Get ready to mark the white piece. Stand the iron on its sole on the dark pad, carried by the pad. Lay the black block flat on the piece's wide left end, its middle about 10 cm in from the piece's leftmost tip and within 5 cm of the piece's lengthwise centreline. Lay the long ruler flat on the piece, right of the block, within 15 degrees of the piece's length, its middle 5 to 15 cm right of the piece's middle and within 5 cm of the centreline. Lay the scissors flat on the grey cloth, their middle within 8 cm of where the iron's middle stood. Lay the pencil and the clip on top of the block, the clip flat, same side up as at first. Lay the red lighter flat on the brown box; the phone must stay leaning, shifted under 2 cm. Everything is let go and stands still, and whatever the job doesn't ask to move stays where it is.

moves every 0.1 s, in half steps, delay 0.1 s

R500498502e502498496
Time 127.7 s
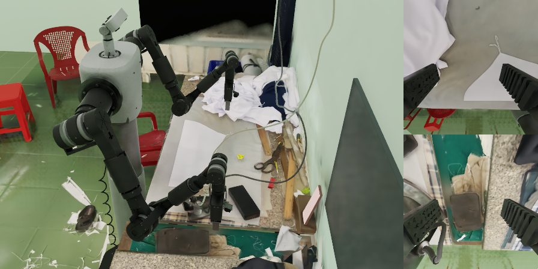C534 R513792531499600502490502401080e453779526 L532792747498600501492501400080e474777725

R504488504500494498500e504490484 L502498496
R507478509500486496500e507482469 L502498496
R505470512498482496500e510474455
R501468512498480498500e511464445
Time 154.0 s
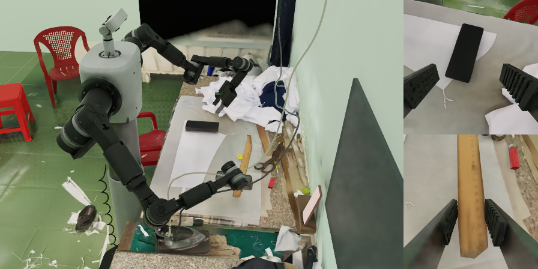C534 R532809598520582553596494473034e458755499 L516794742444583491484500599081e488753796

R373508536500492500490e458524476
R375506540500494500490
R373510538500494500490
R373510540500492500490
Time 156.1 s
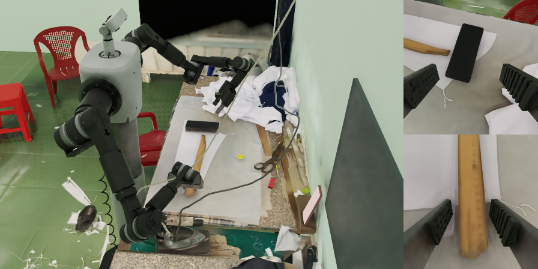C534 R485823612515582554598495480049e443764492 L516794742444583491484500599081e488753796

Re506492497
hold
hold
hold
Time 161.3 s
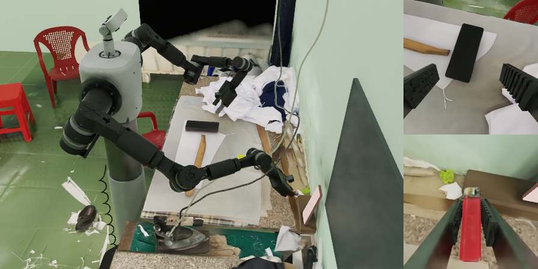C534 R598812591564577506510499400023e481746538 L516794742444583491484500599081e488753796

R550522477502510500490
R530530495
R512526499
R500516502
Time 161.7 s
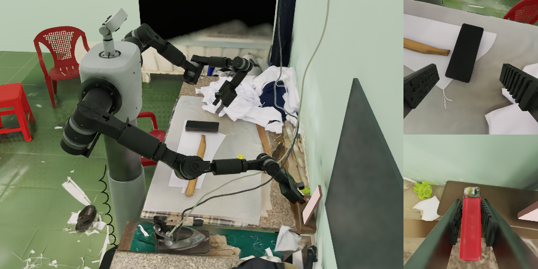C534 R608817585564577502503499400023e485742547 L516794742444583491484500599081e488753796

R498506502
hold
hold
hold
R510500501
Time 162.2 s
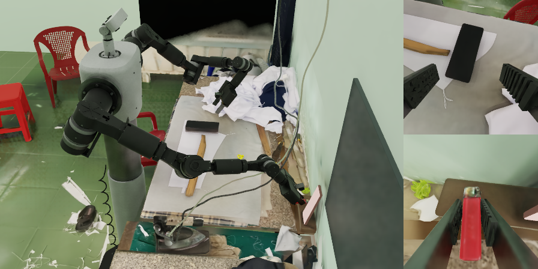C534 R608818586564577502503500400023e485741549 L516794742444583491484500599081e488753796

R518502500
R510502503
R502500504
hold
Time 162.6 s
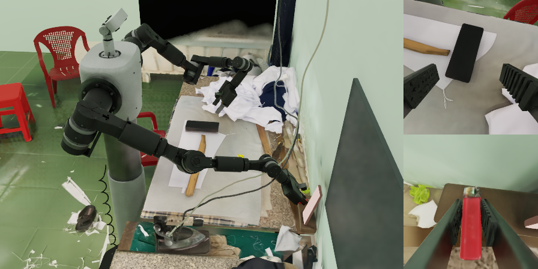C534 R610817586564576502503500400023e486738553 L516794742444583491484500599081e488753796

hold
hold
R500498500500500500517
R500498500500500500517
R500500500500500500512
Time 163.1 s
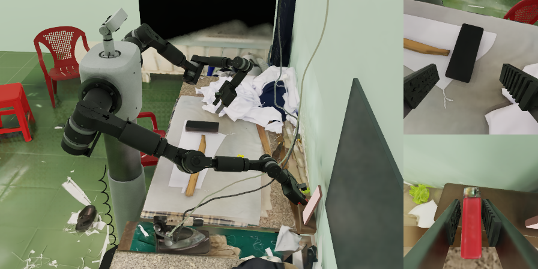C534 R610818586564576502503500400034e486738553 L516794742444583491484500599081e488753796

hold
hold
hold
R488484499
R474468498
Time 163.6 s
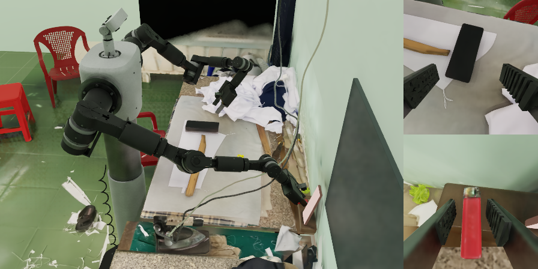C534 R610817587564576502503500400039e486739551 L516794742444583491484500599081e488753796

R464458497
R456456500498496498500
R446468539498484498500
R437484574498472498500
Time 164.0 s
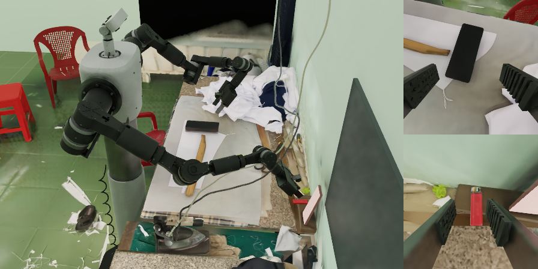C534 R602807589565576504505500400039e483743539 L516794742444583491484500599081e488753796

R435490595500468496500
R433492599502468496500
R438498604500468498500
R444500608500466498500
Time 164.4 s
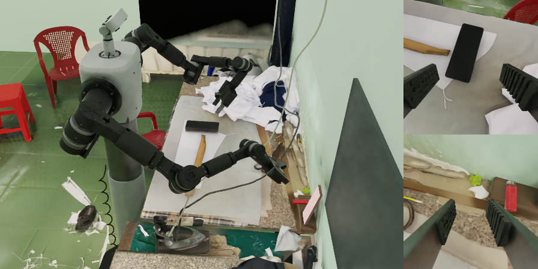C534 R588804611564574520530499405039e480747536 L516794742444583491484500599081e488753796

R455502617502464498500
R463506620502466498500
R472510623502466498500
R476512625504464498500
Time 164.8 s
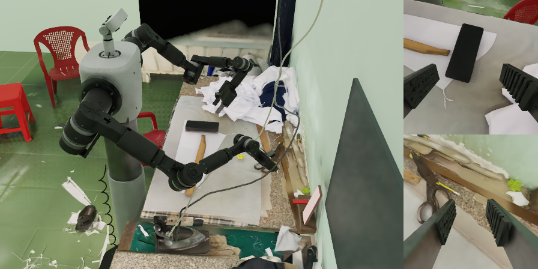C534 R580805632559573535552499414039e480749543 L516794742444583491484500599081e488753796

R489522618504472498500
R499530611502478500500
R504528582502488502500
R507522554
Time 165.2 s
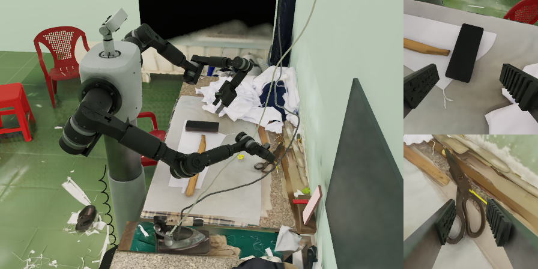C534 R579812656551572547568499427039e481748560 L516794742444583491484500599081e488753796

R504516526
R499512512
R500506502
R500502502
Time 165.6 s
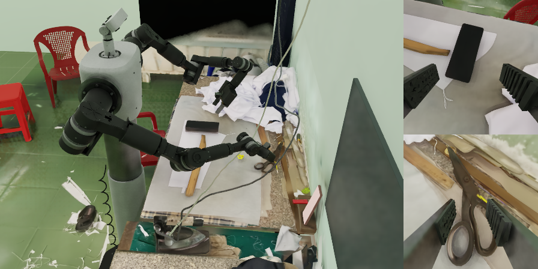C534 R580814658551572547568499427039e480748566 L516794742444583491484500599081e488753796

R500498502
R498498502
hold
hold
R499516508496496502500
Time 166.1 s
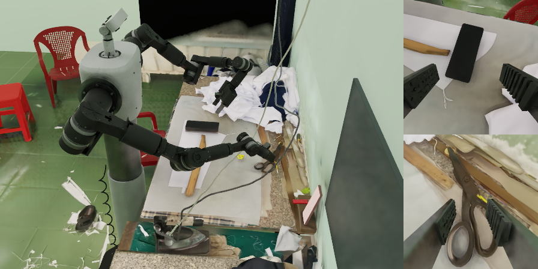C534 R580814659551572547568499427039e480747567 L516794742444583491484500599081e488753796

R496530516494494505500
R496532516
R497530510
R496524504
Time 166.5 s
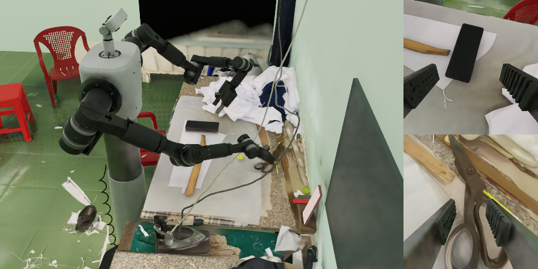C534 R579820661548574546570499429039e480746573 L516794742444583491484500599081e488753796

R496516502
R498508500
hold
hold
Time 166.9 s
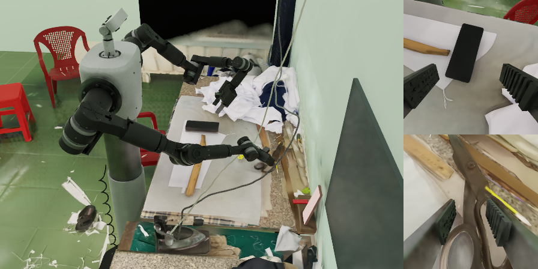C534 R579822661548574546570499429039e479747574 L516794742444583491484500599081e488753796

hold
R500502502
R500504502
R498504502
R500506500
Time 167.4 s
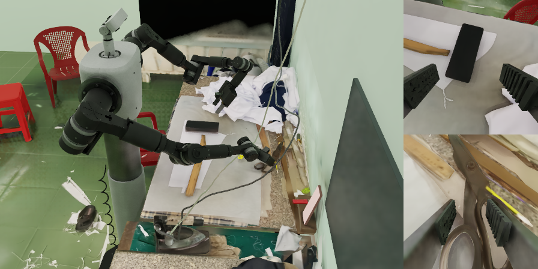C534 R579823661548574547570499429039e479746575 L516794742444583491484500599081e488753796

R500506500
R500506500
R500500500
R500500500
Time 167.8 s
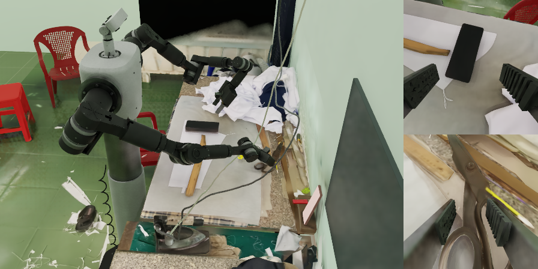C534 R580823661549574547570500428039e479746576 L516794742444583491484500599081e488753796

hold
R500500498
R498498498
hold
R500500498500500500460
R500500498500500500460
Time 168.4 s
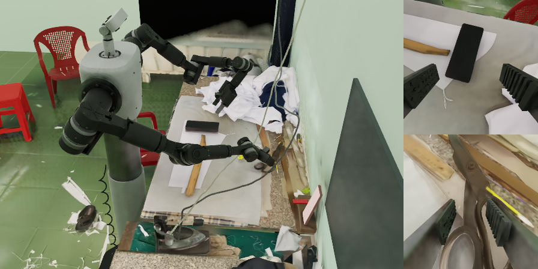C534 R580823661549574547570499429032e479747575 L516794742444583491484500599081e488753796

R500500498500500500476
R500500500500500500477
R500500500500500500477
R500500500500500500477
R500488498
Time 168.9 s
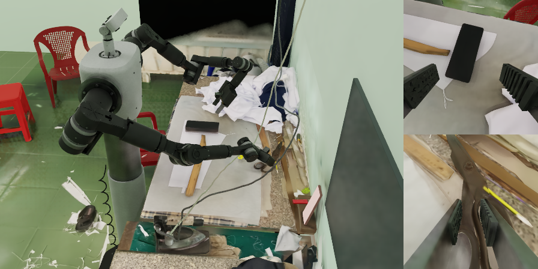C534 R580823661549574547570499429023e479747574 L516794742444583491484500599081e488753796

R500474498
R495450490
R490430483
R462434455500506498490
